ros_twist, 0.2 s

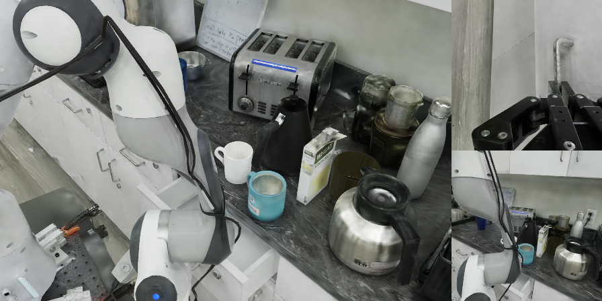R 324 -102 74, 38 58 -72, 83 12 54, 9. Camera 88 -651 925, 43 63 -65, 83 -56 0

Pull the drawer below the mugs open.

twist: {linear: {x: -0.002, y: 0.003, z: 0.000}, angular: {x: 0.00, y: 0.00, z: 0.00}}
gripper: {position: 0.000}
